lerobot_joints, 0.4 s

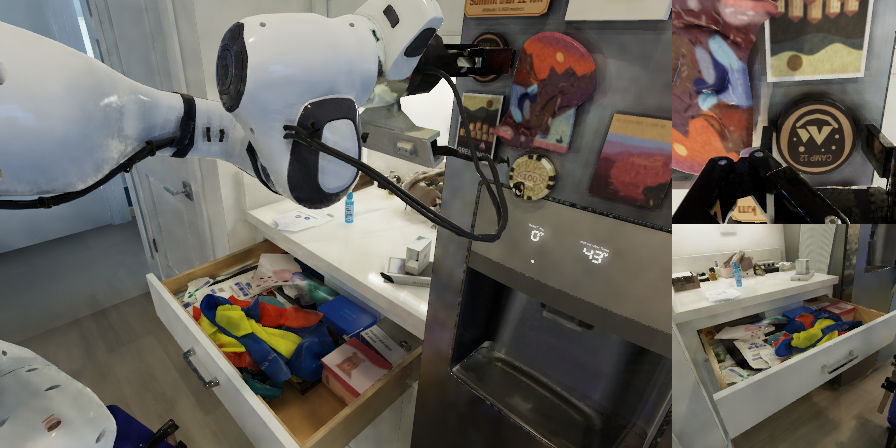R joints 0 -29 -36 -132 -18 197 -2, 483 -370 553, 89 -45 0, 45 89 -2, 68. Camera -82 -460 581, 79 43 -45, 48 -88 0
{"j1.pos": 0.4, "j2.pos": -29.3, "j3.pos": -36.0, "j4.pos": -131.7, "j5.pos": -18.0, "j6.pos": 196.8, "j7.pos": -2.0, "grip.pos": 78}

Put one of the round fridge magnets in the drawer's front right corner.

{"j1.pos": 0.1, "j2.pos": -28.5, "j3.pos": -35.7, "j4.pos": -131.2, "j5.pos": -17.0, "j6.pos": 197.0, "j7.pos": -1.7, "grip.pos": 28}
